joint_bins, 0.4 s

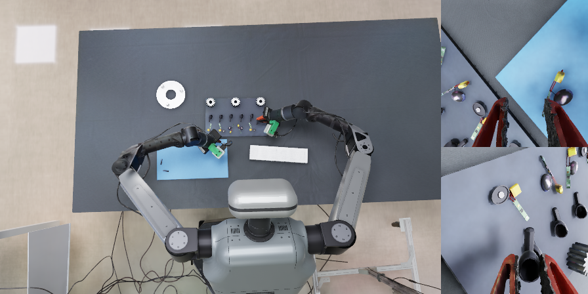R joints 18 147 -93 11 -44 -120, 482 -84 51, 1 66 -75, 33 71 63, 13. L joints -18 139 -65 16 59 67, 380 121 55, 0 -43 -90, -65 69 -33, 24. Camera 170 116 1482, 13 -1 -99, -4 -100 0

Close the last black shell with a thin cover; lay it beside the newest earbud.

131 133 122 115 116 115 0 127 135 130 137 146 131 75
